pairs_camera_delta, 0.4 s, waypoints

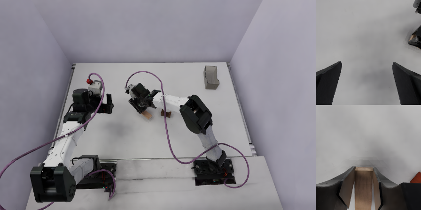R -114 20 1045, -46 10 88, 63 -66 40, 30. L -285 -8 906, 20 -39 90, 98 16 -15, 91. Camera 952, 3 -51 -86

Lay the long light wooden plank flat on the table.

R: position x=+2 y=+9 z=+16 rotation rx=-0.4 ry=+0.4 rz=-0.4 grip=-13 | L: position x=+0 y=+0 z=+0
